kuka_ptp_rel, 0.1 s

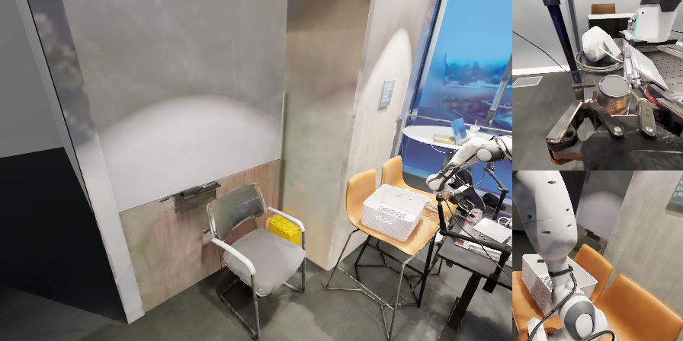R joints -9 53 -17 -102 -7 90 -17, 276 -216 26, -92 10 -37, 11 99 0, 64. Camera 144 1766 990, 69 -58 -42, -64 -76 0

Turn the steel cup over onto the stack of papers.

PTP_REL {A1 0.04, A2 -2.92, A3 0.32, A4 -1.54, A5 -0.71, A6 0.26, A7 -1.91}
GRIP(23.3)
